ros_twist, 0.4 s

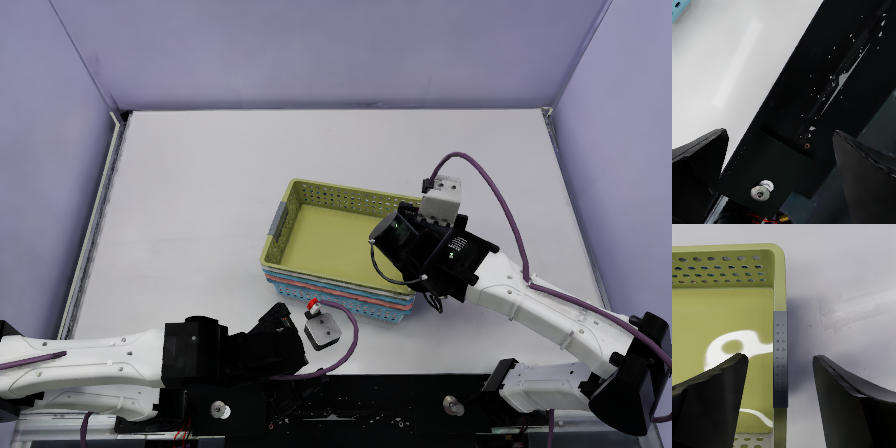R 253 -164 202, 78 -23 -58, -26 -96 3, 56. L 45 77 142, 28 -49 -82, -85 -52 2, 85. Camera -156 8 963, 51 -1 -86, -2 -100 1

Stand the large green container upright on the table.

right_twist: {linear: {x: 0.001, y: -0.001, z: -0.007}, angular: {x: 0.00, y: 0.00, z: 0.00}}
right_gripper: {position: 0.056}
left_twist: {linear: {x: 0.000, y: 0.000, z: 0.000}, angular: {x: 0.00, y: 0.00, z: 0.00}}
left_gripper: {position: 0.085}
